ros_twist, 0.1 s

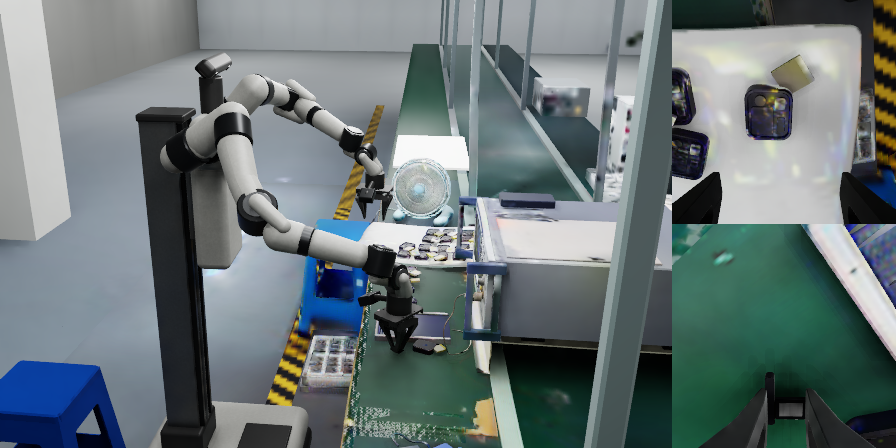R 482 -341 18, 0 -1 -100, 62 78 0, 17. L 398 235 129, 0 0 -100, -98 20 0, 56. Camera 480 -1756 828, -9 93 -34, 100 10 0

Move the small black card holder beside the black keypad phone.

right_twist: {linear: {x: 0.000, y: 0.000, z: 0.000}, angular: {x: 0.00, y: 0.00, z: 0.00}}
right_gripper: {position: 0.014}
left_twist: {linear: {x: 0.000, y: 0.000, z: 0.000}, angular: {x: 0.00, y: 0.00, z: 0.00}}
left_gripper: {position: 0.056}
